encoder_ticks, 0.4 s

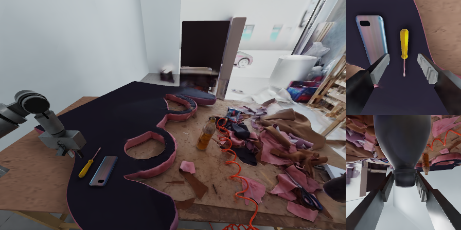R joints 116 -25 128 61 89 -102 -57, 305 -763 316, 73 46 -50, -52 85 1, 31. L joints -147 -49 139 -86 116 -104 -30, 433 472 219, 0 0 -100, 6 100 0, 44. Torso joints 141. Base. Camera 74 0 716, 82 0 -58, -1 -100 0
3364,1765,3502,2746,3064,882,1399,31,371,1485,3631,1072,3372,859,1711,44,141,0,0,2048

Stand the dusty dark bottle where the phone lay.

3462,1835,3314,2761,3160,952,1474,0,371,1485,3631,1072,3372,859,1711,44,141,0,0,2049
